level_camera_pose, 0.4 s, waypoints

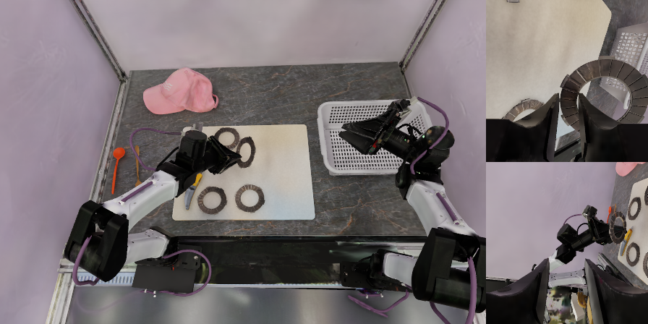R 221 653 415, -80 -5 60, 2 99 12, 39. L -79 834 440, 49 61 62, 59 -76 27, 20. Camera 945, -6 89 45, 100 6 0
R555663354420495560502599512039 L480708360549561562559424527020

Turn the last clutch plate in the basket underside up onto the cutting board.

R556666352419496559501600508040 L462713359504583556589472536000
